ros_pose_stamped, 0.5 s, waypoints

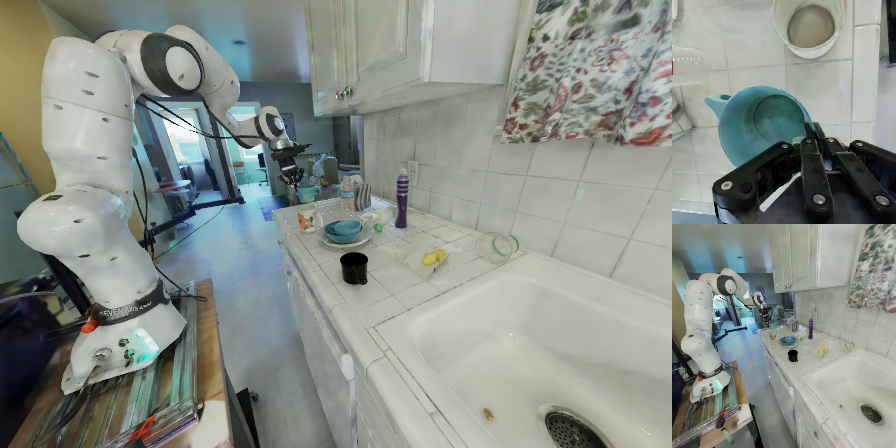R 558 332 367, 18 -14 -97, -96 17 -20, 4. Camera 215 -601 585, 46 80 -38, 85 -52 -7
pose: {position: {x: 0.5581, y: 0.3320, z: 0.3671}, orientation: {x: -0.635, y: 0.764, z: -0.111, w: 0.025}}
gripper: {position: 0.0037}

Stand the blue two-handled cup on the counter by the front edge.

pose: {position: {x: 0.5635, y: 0.3365, z: 0.2988}, orientation: {x: -0.612, y: 0.780, z: -0.132, w: 0.015}}
gripper: {position: 0.0002}
